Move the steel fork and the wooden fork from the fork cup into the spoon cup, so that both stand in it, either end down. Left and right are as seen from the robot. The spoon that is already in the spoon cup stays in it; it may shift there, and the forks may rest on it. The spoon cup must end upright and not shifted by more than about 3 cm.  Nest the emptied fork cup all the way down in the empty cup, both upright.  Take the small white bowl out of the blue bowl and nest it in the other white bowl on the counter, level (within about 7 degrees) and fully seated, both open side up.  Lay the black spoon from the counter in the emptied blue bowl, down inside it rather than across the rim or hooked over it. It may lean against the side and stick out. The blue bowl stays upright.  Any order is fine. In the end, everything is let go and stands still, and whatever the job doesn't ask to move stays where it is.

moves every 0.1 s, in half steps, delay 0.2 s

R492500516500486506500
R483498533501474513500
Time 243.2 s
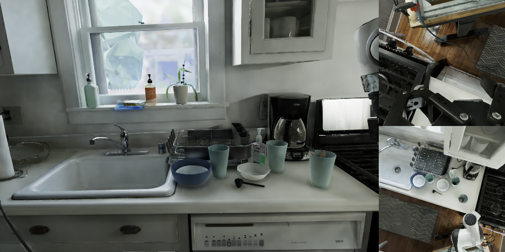C513 R641559401524596486408518466087e659453303

R470498558503452521500
R461496579505438530500
R453494593504428534500
R446492602503424536500
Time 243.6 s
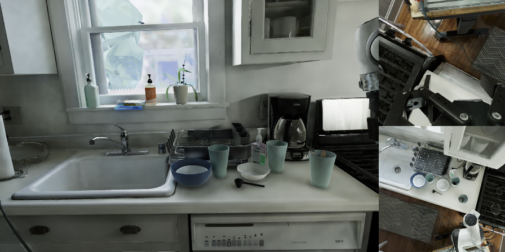C513 R639559405521597490413514453087e660453304

R444490605502422538500
R443492609502420538500
R442492611502420538500
R443492613505418536500
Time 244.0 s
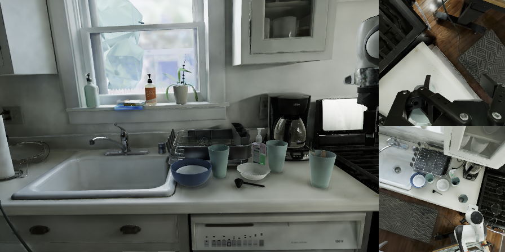C513 R632558418505600498436502424087e661452311

R445492614505418536500
R445492616507418537500
R447492616507420535500
R449492617508422533500
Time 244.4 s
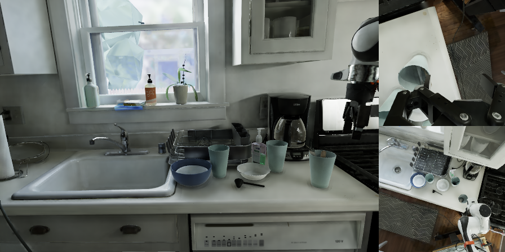C513 R624557432484599498477494403087e659452324

R454494604505428528500
R457494592504436526500
R463494577503448519500
R471492565502458517500
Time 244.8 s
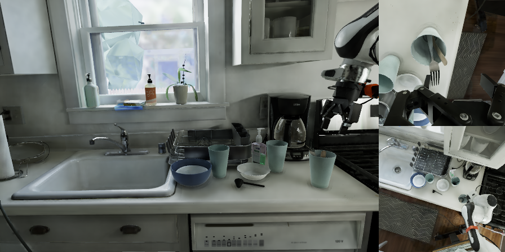C513 R618557446469595493513497401087e652453337

R480492544501472511500
R488490530500484506500
R493488519499490504500
R495488513498494506500
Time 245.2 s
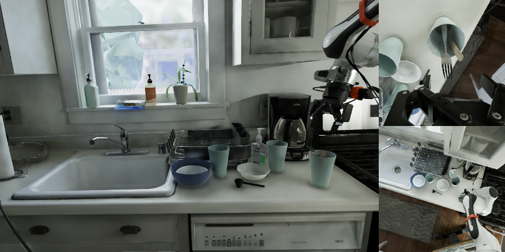C513 R615557452466594490528500404087e647455345

R497488510498496506500
R497488510
R500492508
R498494508
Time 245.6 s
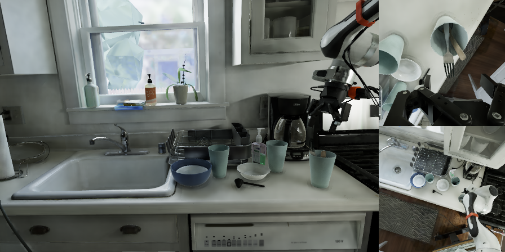C513 R614557453465593489531500405087e646456347

R499498504
hold
hold
hold
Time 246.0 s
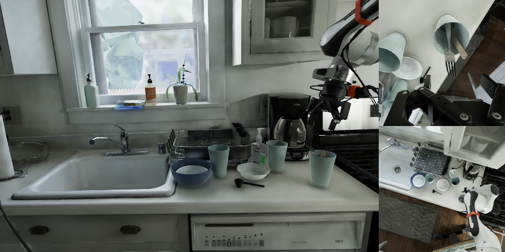C513 R614556454464593488531500405087e646456348

hold
hold
R487522495500502500460
R474542489500504500460
R466560487500504500463
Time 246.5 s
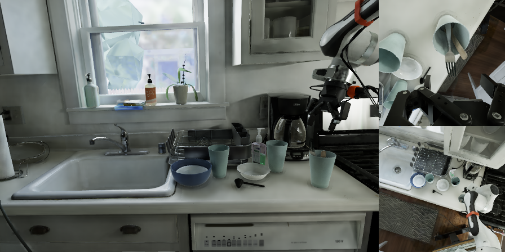C513 R614556454464593488531500405086e646456348

R462570486502504499473
R468568489503504497482
R471560490505502497492
R481540493
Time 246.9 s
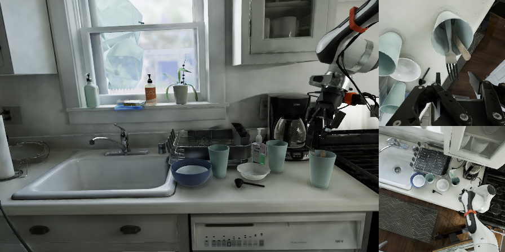C513 R610563452464592486530498405052e644457350

R487524495
R493512496
R495506497
R495506497
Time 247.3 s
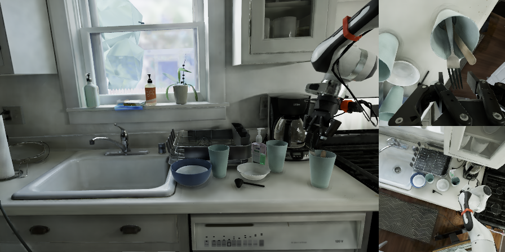C513 R608568452465592486530497405047e642458352

R493504494
R494500492
R496496493
R499494496
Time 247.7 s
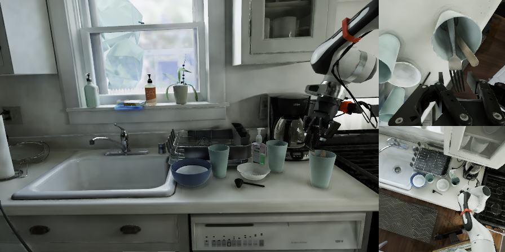C513 R608570452465593488530499404047e642458351

R501494496
R501496498
hold
hold
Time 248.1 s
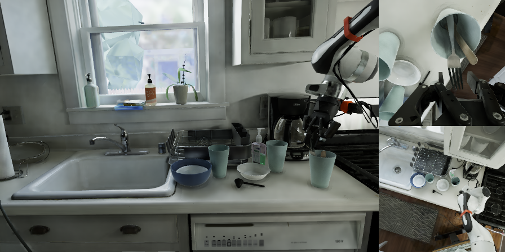C513 R607569451464593489530500404047e643457350

hold
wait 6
R501502502498500499460
R501502502498500499460
R501500502498500499460
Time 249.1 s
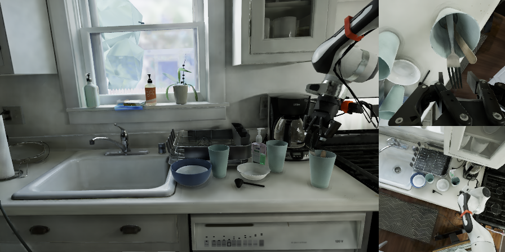C513 R607569451464593489530500404046e643457350

R501500502498500499465
R501500502500500500474
R501498502500500500478
R499466502500502500478
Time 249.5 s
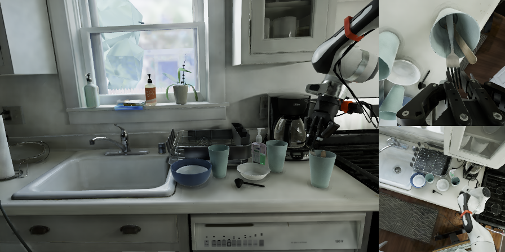C513 R607569451464593489530500404022e643457350

R498434501499504502478
R507384506499516512490
R519342507499528520490
R537318508498540531490
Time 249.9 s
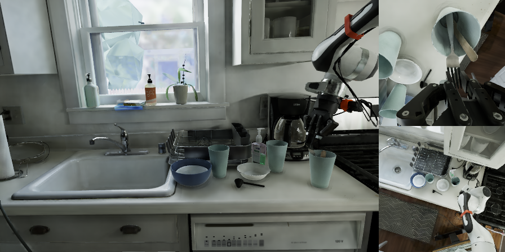C513 R607566452463592490527500404022e644457349

R546310508499548537490
R539336510501548537490
R526364511500546533490
R498410524500548525490
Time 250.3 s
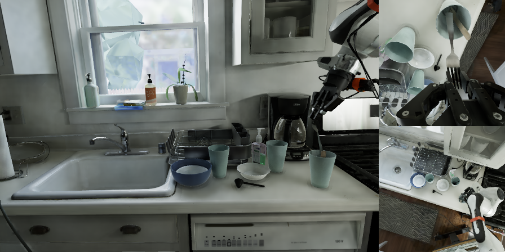C513 R611542456451587499507503400022e650454341

R478444538497550518490
R453476570499564510490
R434496594500578506490
R420508609501588504490
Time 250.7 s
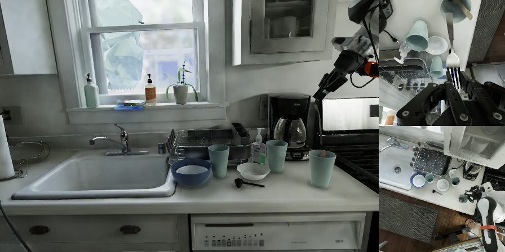C513 R613527464443581516477502403022e654453336

R415514618501592502490
R421518622499592502490
R431516621501588498490
R453506593501564498490
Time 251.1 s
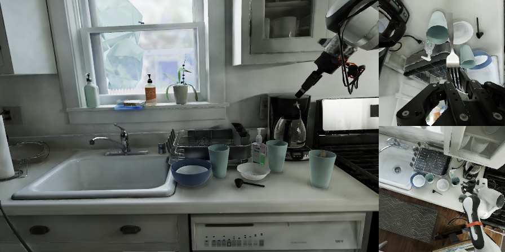C513 R602527478452579537440501420022e650453339

R460500591502556499490
R464496592504556499490
R469494587505552497490
R468494576505544497490
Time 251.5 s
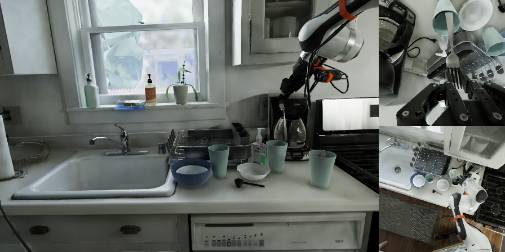C513 R594530491468580550416500446022e642456347

R479494557505528497490
R492492539505514497490
R501488527505506497490
R506486518505504495490
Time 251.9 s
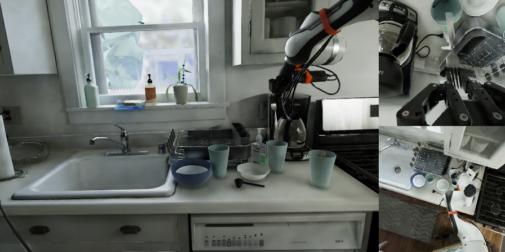C513 R589531499479581555406500465022e636459353

R505486514505502495490
R504490509503500495490
R500494506
R501498504
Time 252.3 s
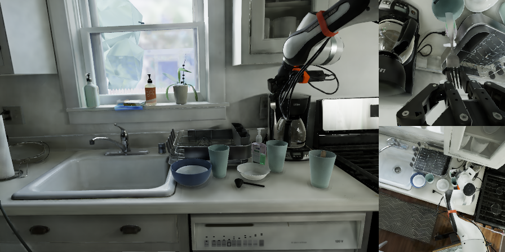C513 R589530501481580557406501467022e635460354

hold
hold
hold
hold
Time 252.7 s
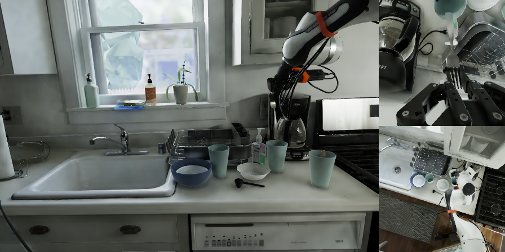C513 R589530502482580558406502467022e634460354

hold
R499534496496500499490
R500568492492500498490
R500610492492500498490
R500638492
R500638494
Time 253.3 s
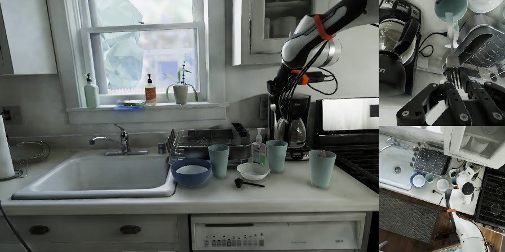C513 R589534502483581556406503467022e633461355

R498628493
R500598494
R502570492500498506490
R502536492500498506490
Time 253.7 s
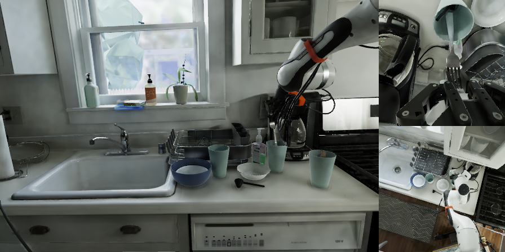C513 R589556502485582555405505468022e629466361

R503516490500498506490
R501504488500496506490
R501500488500496506490
R501500488
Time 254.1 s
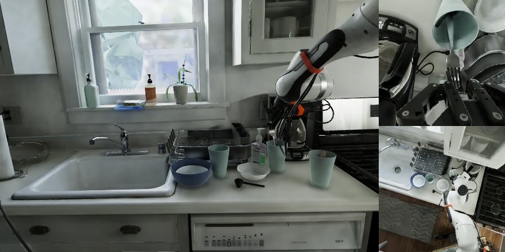C513 R589561502485582555405504468022e628468364

R502500486
R504500486
R504498486
R501496488
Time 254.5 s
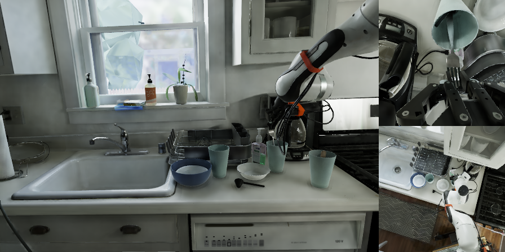C513 R589561502483582555405503467022e628468364

R501494490
R500496494
hold
hold
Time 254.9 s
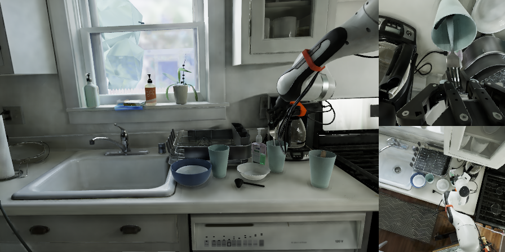C513 R589561501482582555406502467022e629467363

hold
R499502504
R499502504
R499502504
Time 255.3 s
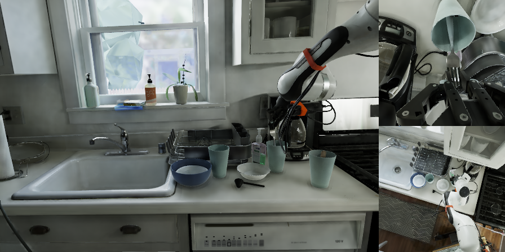C513 R589560500482582555406502466022e630466363

R499502504
R499502504
R499502504
R499502504
R499502504501500498520
R499500504501500498520
R499500504501500498520
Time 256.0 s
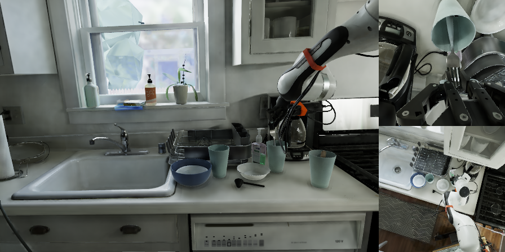C513 R589560500482582555406502466022e630466363

R499500502501500498513
R506480485501502498500
R513458466501504498500
R525452434498516499500
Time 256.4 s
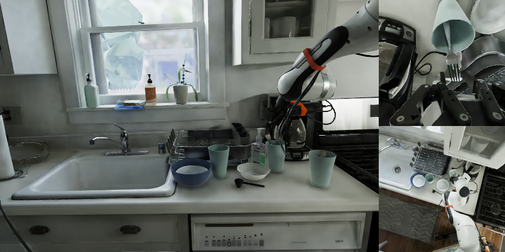C513 R589560500482582555406502466042e630466362

R537452400496524501500
R547474370491536504500
R543494375490534506500
R545512367488540507500
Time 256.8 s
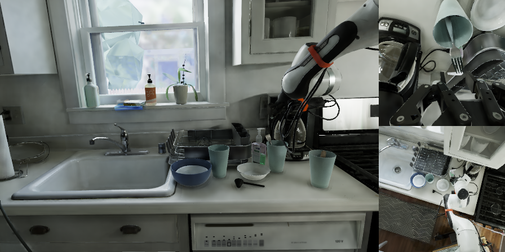C513 R592553494489581558403504476042e631462355

R541520385490534506500
R545524375488542505500
R541520391490536506500
R550522371490546508500
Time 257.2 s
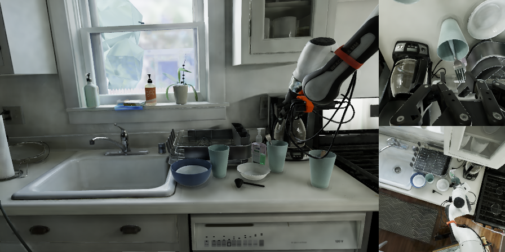C513 R597555480498582557400502493042e637457346

R542514395492536506500
R549518374492546506500
R556520358492554506500
R555520351492556506500
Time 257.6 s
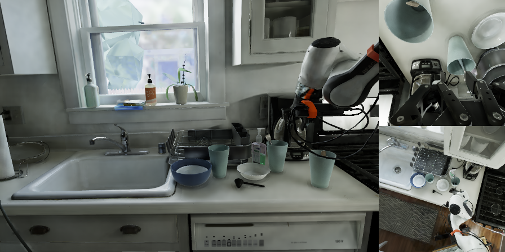C513 R602558468507584554401501511042e645454341

R551516352494554507500
R546510378497544505500
R545506400497536503500
R536500435499522502500
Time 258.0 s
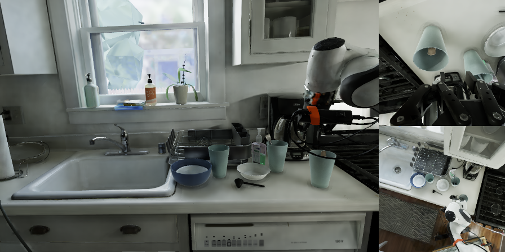C513 R608562451518586547407499537042e654452334

R527496460502514501500
R521494476502508499500
R519494482
R516496486
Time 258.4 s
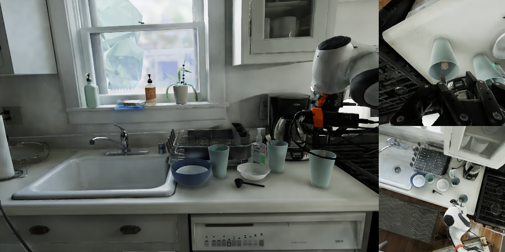C513 R610563442521587544412498547042e660452330

R516496486
R514496487
R509496490
R505496495
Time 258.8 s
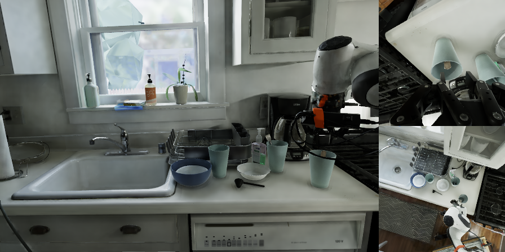C513 R612563441523587544413499549042e661452329

hold
hold
hold
hold
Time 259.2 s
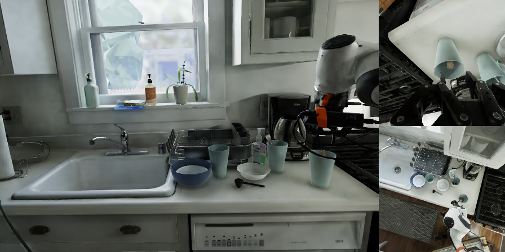C513 R613562440523587544413498549042e662452328

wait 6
R504524507500494500500
R509546515501490498500
R511560521500490500500
R514566526499492502500
R511560528
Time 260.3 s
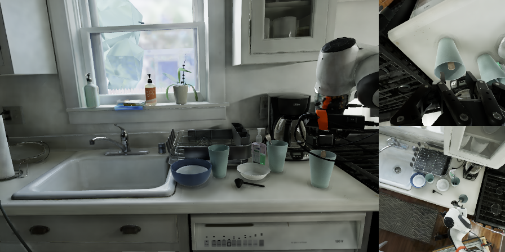C513 R614565440524586545412500547042e661452329

R509550529
R502534523
R499518520
R495506517
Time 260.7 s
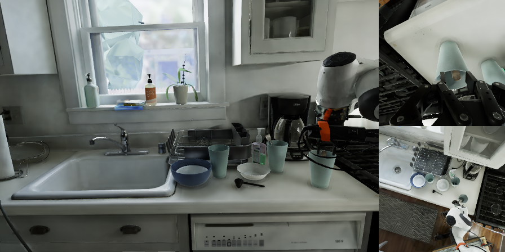C513 R616574443523587544411501545042e655452333

R495498517
R495496517
R495496517
R498498516
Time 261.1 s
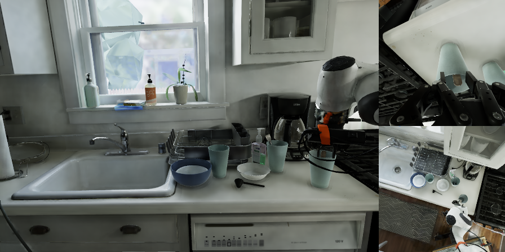C513 R616575443523587544411501545042e654452334

R499500510
R498500506
hold
hold
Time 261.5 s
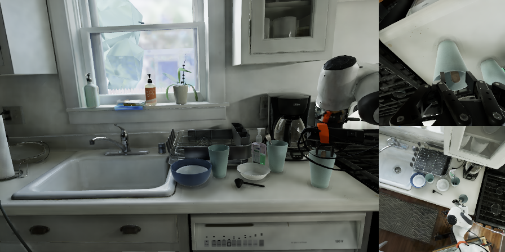C513 R616575445521587545411499545042e653452335

hold
hold
hold
R499500498500500500460
R499498498500500500460
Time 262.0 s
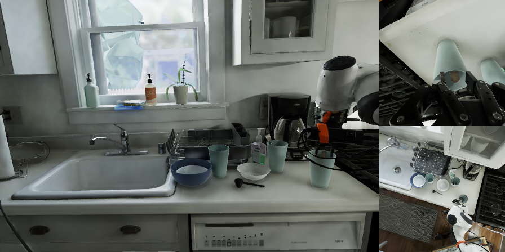C513 R616575445522587545411499545042e653452335

R499498498500500500460
R499498498500500500470
R499498498500500500480
R499498498500500500485
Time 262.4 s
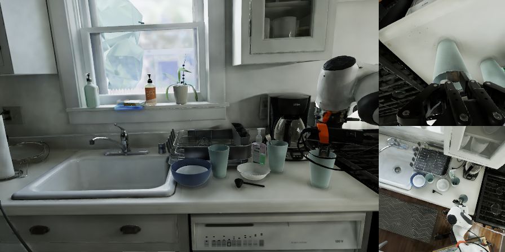C513 R616575445522587545411499545017e653452335

R499464496498498499485
R497432495498498499485
R507386506489492501490
R515354514481484503490
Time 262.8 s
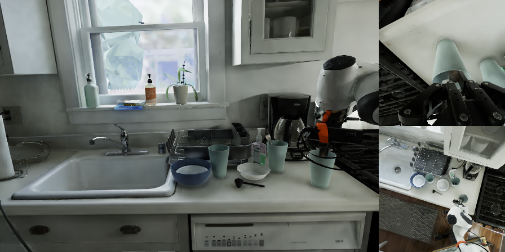C513 R615574446521586546410499544014e654452334

R524336527473476507490
R528334534469472508490
R518362542469466508490
R502392546472464505490
